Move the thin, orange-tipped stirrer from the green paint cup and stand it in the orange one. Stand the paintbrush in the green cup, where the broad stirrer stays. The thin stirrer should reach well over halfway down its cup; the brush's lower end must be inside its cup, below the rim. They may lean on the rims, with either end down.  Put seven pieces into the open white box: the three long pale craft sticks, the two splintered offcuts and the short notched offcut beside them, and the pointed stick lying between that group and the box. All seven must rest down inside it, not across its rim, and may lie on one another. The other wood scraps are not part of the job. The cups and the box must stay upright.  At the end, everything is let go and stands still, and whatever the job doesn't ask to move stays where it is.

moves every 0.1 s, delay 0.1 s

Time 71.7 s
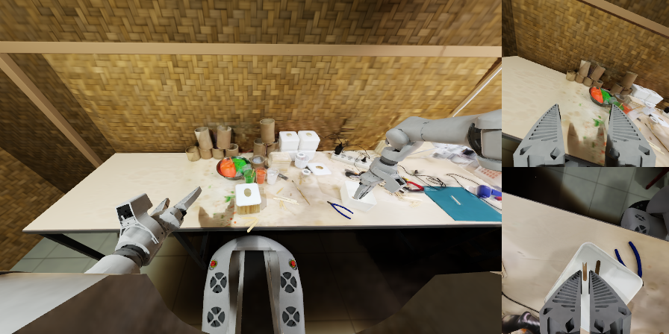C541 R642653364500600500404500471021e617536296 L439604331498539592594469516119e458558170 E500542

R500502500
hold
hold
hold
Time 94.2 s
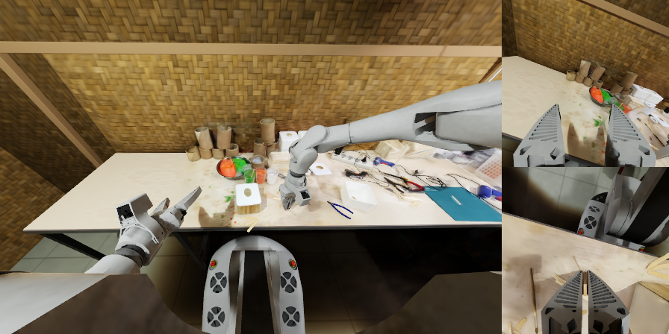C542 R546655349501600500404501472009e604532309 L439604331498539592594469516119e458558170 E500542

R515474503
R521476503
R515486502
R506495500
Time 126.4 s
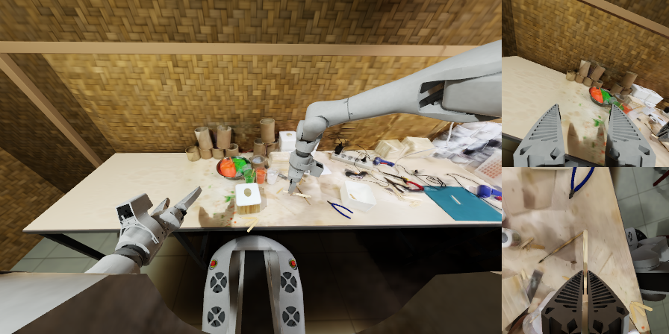C542 R553643365499600502469501405007e601519311 L439604331498539592594469516119e458558170 E500542

R561470503504521505500
R568471504504523506500
R570472505504523506500
R572478504504522506500
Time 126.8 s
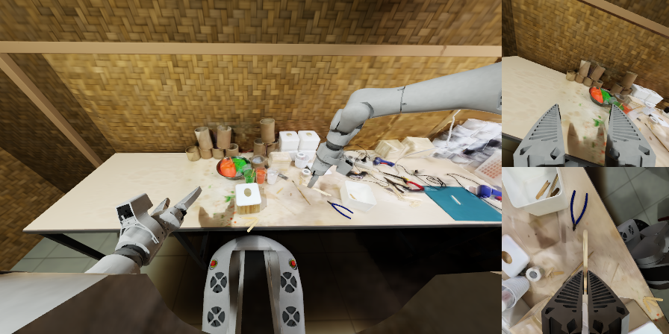C542 R577632366493599508444503417007e617516297 L439604331498539592594469516119e458558170 E500542

R574482506505521505500
R575490506505521505500
R574494506504520505500
R569498505504517505500
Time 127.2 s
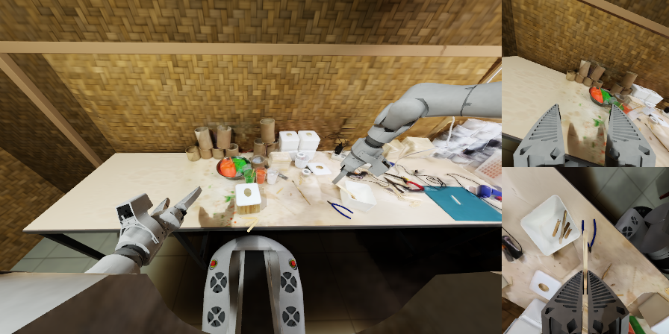C542 R607627368490598515423502436007e627518281 L439604331498539592594469516119e458558170 E500542

R564500506504516504500
R551507504503513503500
R541513502502510502500
R524529500501505502500
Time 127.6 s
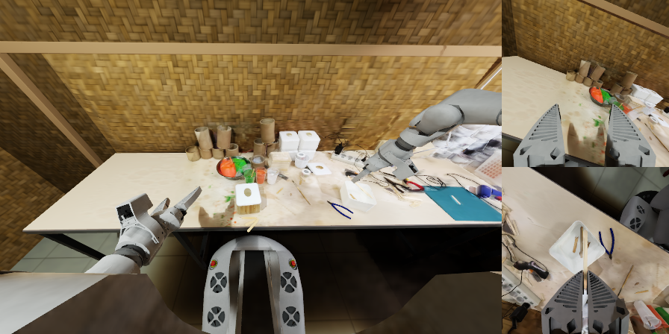C542 R630628370490597522412501453007e630522275 L439604331498539592594469516119e458558170 E500542

R510541500
R501543500
R498539500
R497527500
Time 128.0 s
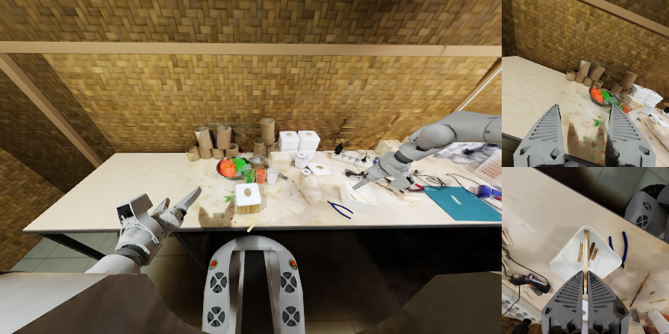C542 R635642370489597523410500456007e629526277 L439604331498539592594469516119e458558170 E500542

R497517500
R497507503500501500510
R497502503500501500510
R497500503500500501506
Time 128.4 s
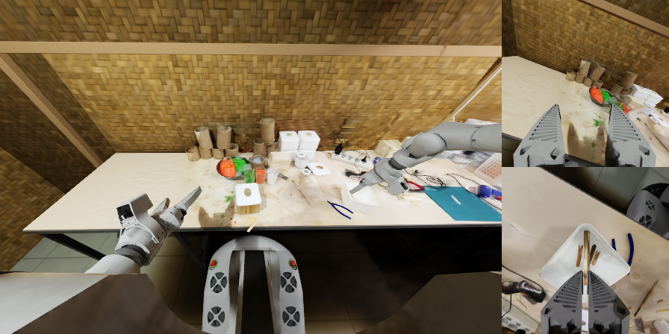C542 R635648369490597522410500456013e628529278 L439604331498539592594469516119e458558170 E500542

R498500501
R498500502
R497500503
R498500502
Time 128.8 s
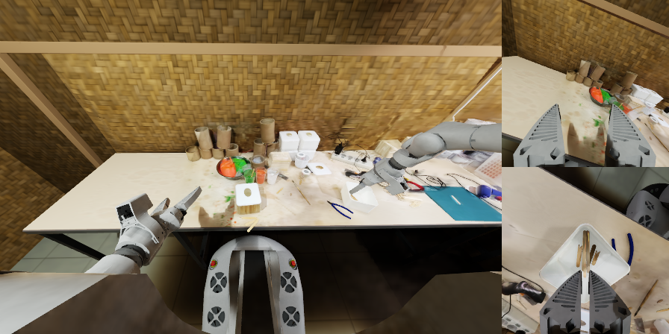C542 R635648369489597522410500456016e628529278 L439604331498539592594469516119e458558170 E500542

R499500502
hold
hold
hold
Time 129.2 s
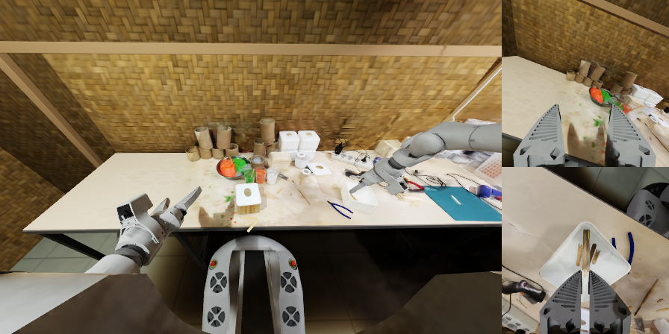C542 R635648370489597522410500456016e628528279 L439604331498539592594469516119e458558170 E500542

hold
R499494500
R499489500
R501476499
R502467498
R492469498502502500500
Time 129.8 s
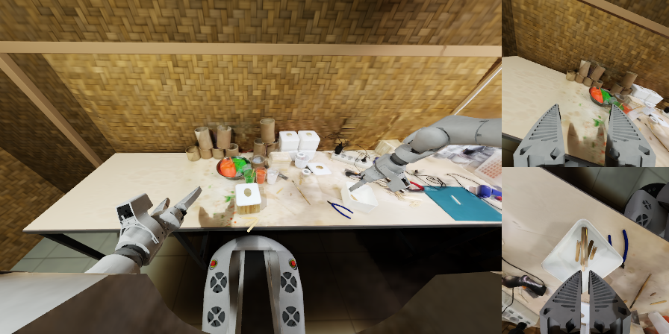C542 R633641370488597523410499456016e629527277 L439604331498539592594469516119e458558170 E500542

R482475498503503500500
R463487497505504501500
R449494498507504503500
R440507494507504503510
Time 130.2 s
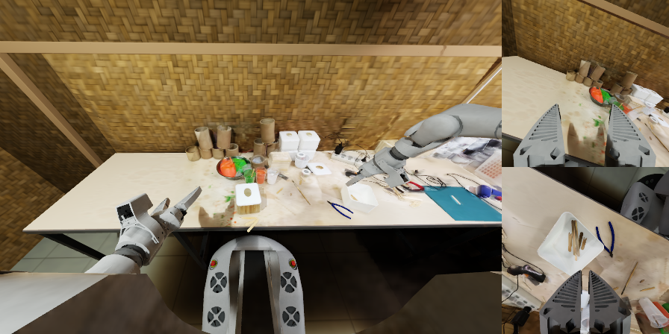C542 R622634370488595529409501459016e631525271 L439604331498539592594469516119e458558170 E500542

R436514494507505503510
R435522494507504503506
R437527494507504503500
R444528493505504503500
